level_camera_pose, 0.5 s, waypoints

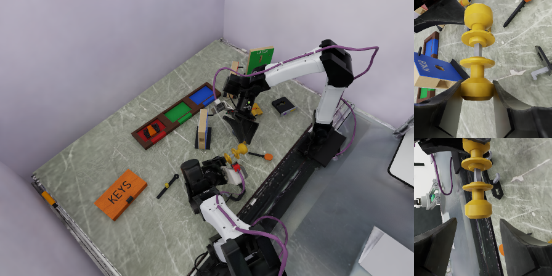R 134 805 509, -33 43 -84, -28 80 52, 62. L 54 830 429, 57 33 75, 49 60 -63, 40. Camera 939, 0 84 54, 100 0 0
R534701377467543416472580552062 L514708357557533575549560437040

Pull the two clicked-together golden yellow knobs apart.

R533705372468543416469579552055 L513708357557533575549560437000
